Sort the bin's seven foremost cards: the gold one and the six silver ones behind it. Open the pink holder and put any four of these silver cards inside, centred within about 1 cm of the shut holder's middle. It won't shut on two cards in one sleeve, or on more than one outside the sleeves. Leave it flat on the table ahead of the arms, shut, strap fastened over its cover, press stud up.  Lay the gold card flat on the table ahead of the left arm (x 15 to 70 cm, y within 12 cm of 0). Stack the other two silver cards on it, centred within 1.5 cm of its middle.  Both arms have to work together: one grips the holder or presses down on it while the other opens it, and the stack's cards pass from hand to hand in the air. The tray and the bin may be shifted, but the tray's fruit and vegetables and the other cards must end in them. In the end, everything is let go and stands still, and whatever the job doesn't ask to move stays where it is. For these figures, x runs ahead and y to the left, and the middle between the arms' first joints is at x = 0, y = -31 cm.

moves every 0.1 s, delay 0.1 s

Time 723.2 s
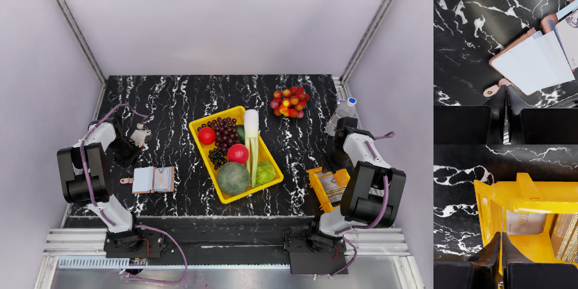C560 R601727353523597506527499404001 L418731357519598502584484447000

R502500493
R502500493
R501500493
R501501493
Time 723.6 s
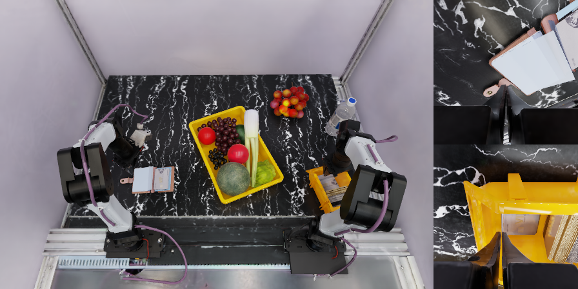C560 R602727350523597506526499404001 L418731357519598502584484447000

R501501493
R501501493
R501500493
R501500496
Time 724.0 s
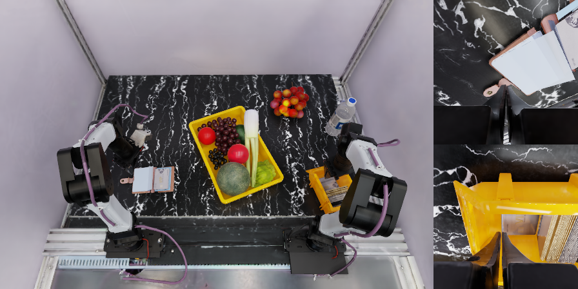C560 R603727348523597506526500404001 L418731357519598502584484447000

R500500498
R500501498
R499502498
R499502498
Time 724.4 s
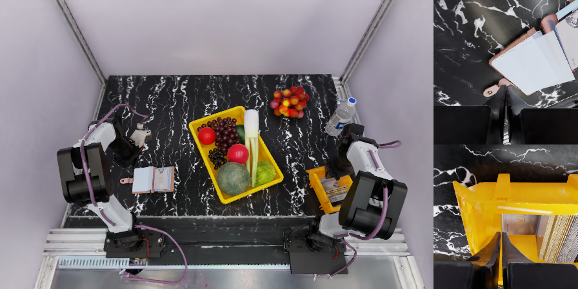C560 R603727348523597507527501404001 L418731357519598502584484447000

R499502498
R499501498
R499501498
R499501498
R499501498
R499501498
R499501498
R499501498
R499496501
R498491504
R498479505
R499467506
R500458504502501500500
R500454502505501500500
R500451500513500502500
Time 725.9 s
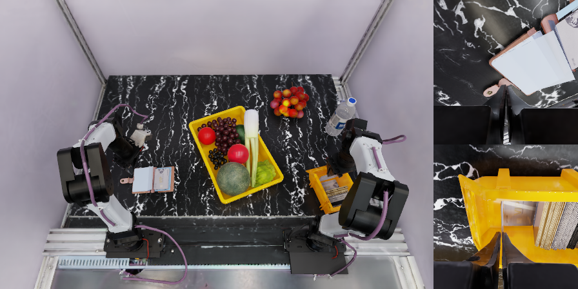C560 R603720348522597505527499404001 L418731357519598502584484447000

R499448500520500504500
R492450504523496506500
R483453510523491506500
R472464518518485505500
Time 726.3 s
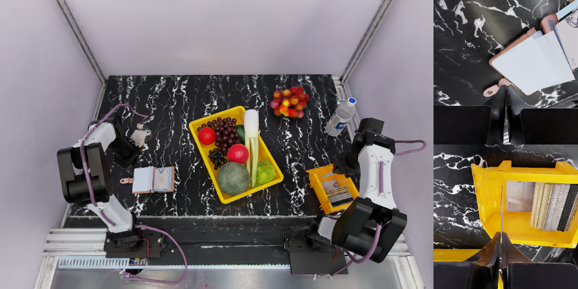C560 R602708346519596520526515405001 L418731357519598502584484447000

R467473522513482504500
R464479524510481503500
R463479525509481503500
R465479525509483502500
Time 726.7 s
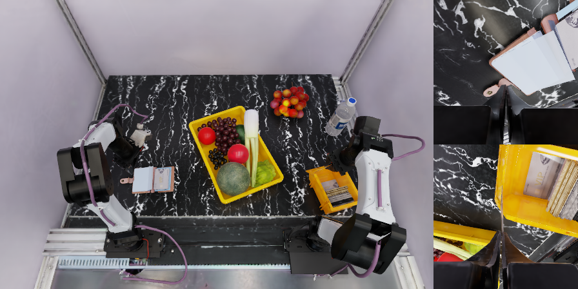C560 R593703349510595531540525412001 L418731357519598502584484447000

R466479526510484502500
R465480526509484503500
R465481527509485503500
R453477533510482504500
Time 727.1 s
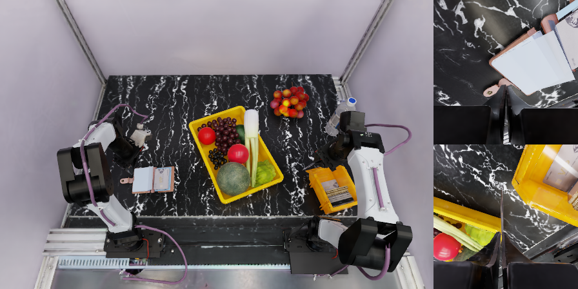C560 R582701352503594535555528421001 L418731357519598502584484447000

R441474538512479505500
R431471543513478507500
R428470545514479509500
R427470545513482510500
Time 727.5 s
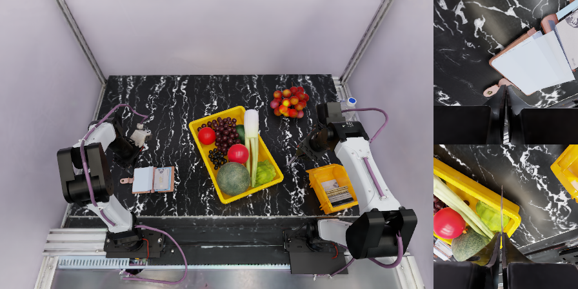C560 R566698358491593537572531438001 L418731357519598502584484447000

R426469545513484511500
R424470542512486512500 L500504500500501500500
R423471540512487513500 L500508499500502500500
R422475533511488513500 L500508499
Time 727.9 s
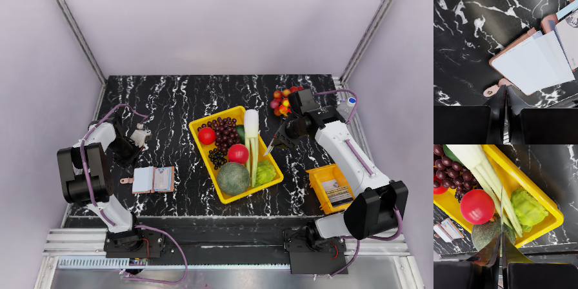C560 R543694367477590538581539457001 L418731357519598502584485447000

R421478528511489514500 L500508498
R420482521510489514500 L500509498
R420485517510489515500 L500511499
R419489511509488516500 L500513498
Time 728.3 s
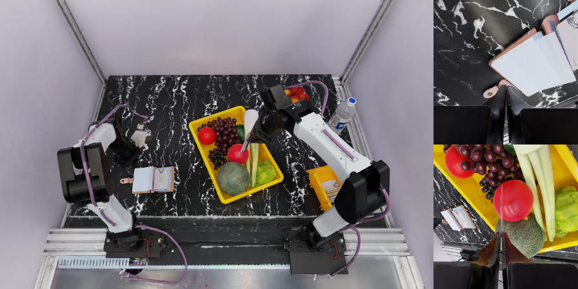C560 R525694370467587536583545468001 L418732356519598502583485447000

R417492506509488516500 L500514499
R416495500508488517500 L500515498
R414497496508488517500 L500516499
R414498493508488518500 L500517498
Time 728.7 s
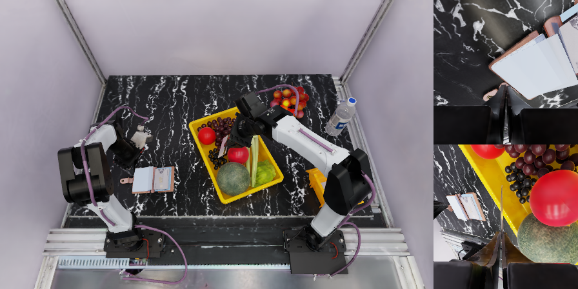C560 R505699367456584532584551481001 L418733356519598503583485447000

R414501491507489518500 L500517498
R414503489505489518500 L500514498
R414504488504490518500 L500511498
R414503487504490518500 L500509498
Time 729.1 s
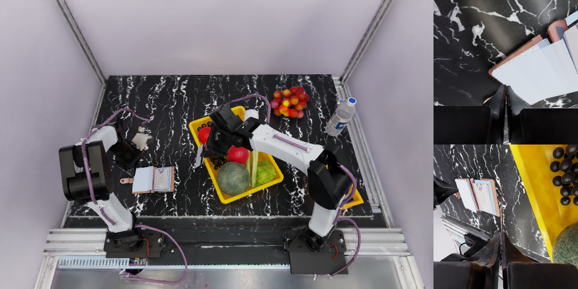C560 R482708360445580526581558494001 L418736357519598503583485447000

R412497488504491520500 L500509498
R411492489505492521500 L501508497
R412492489504493521500 L501508496497502499500
R427495493504495520500 L501507496
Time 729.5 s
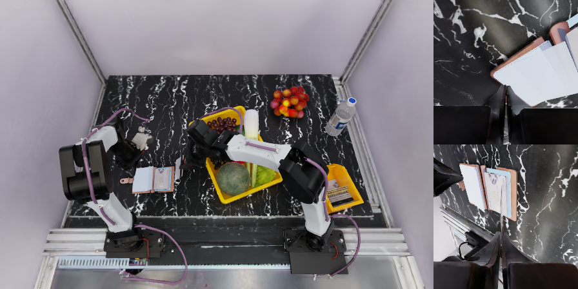C560 R464716354438576520578563500001 L418736357519598503583485447000

R441498496503497518500 L501505498
R458498501503499516500
R465496504503500516500
R471495505503500515500
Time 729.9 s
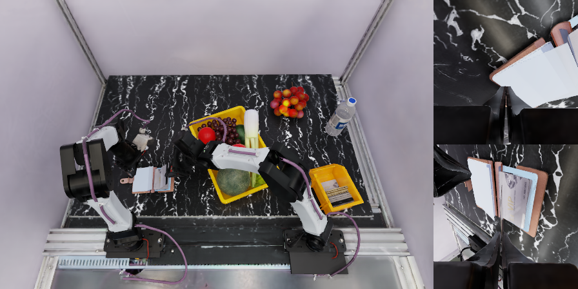C560 R452723351432571518573568504001 L418738356520598501583484446000

R475497504502500513500
R481496502501499510500
R483495500500499509500
R485491500500499508500
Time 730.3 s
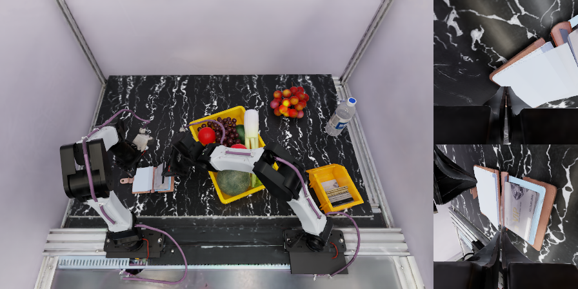C560 R449725352429568519569572504001 L418738356520598501582484446000

R486490499501499508500
R487490499501500507500
R487491499501500507500
R488492500500500506500
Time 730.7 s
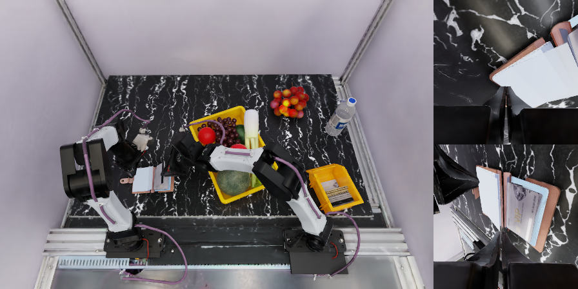C560 R448724353427566520568573505001 L418738356520598501582484446000

R491494499500499505500
R493496498500499503500
R496496498
R497496499
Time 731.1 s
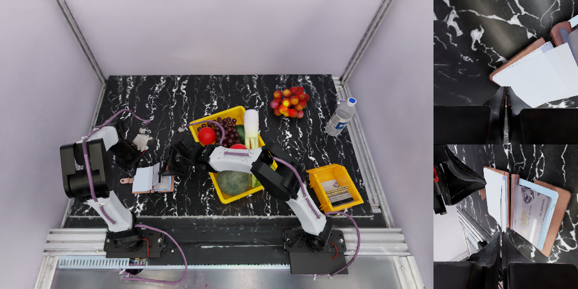C560 R446723353425563519565576504001 L418738356520598501582484446000

R499497500
R500498501
R500498502
R500498501
R500498502
R500498501
R500498501
R500498501
R500498501
R500498501
R500498501
R499500501500500502500
R499502500500500503500
R498504499500500505500
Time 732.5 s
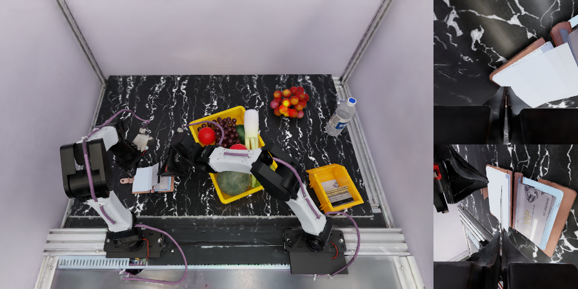C560 R445723352424562519564577505001 L418738356520598501582484446000

R498506498500500506500
R500509497499500504500
R502511497
R502509497
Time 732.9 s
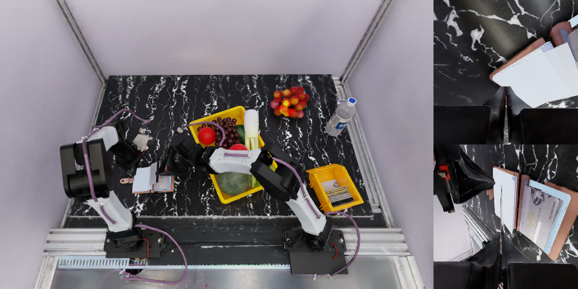C560 R444722352421558520560580506001 L418738356520598501582484446000

R503510497
R504513497
R504514497
R502513498
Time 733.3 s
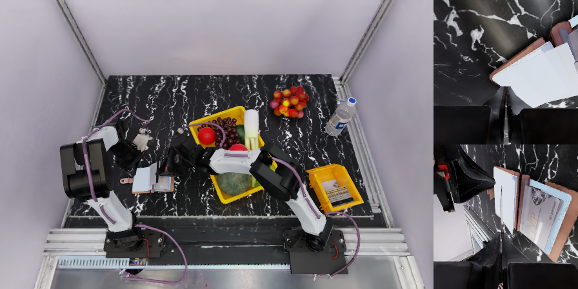C560 R444723352421558520560580505001 L418738356520598501582484446000

R501511499
R501509499
R502510499
R502509499
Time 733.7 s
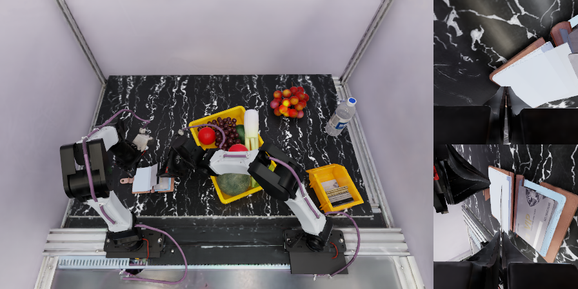C560 R444725352421558519560580505001 L418738356520598501582484446000

R502507499
R501506499
R502505499
R502505499
R502505499
R501505499
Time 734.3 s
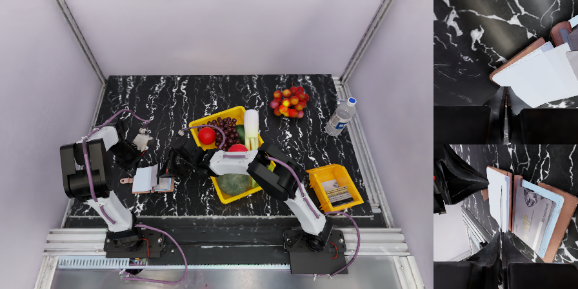C560 R444726352421558519559580505001 L418738356520598501582484446000

R501504499
R501502499
hold
hold
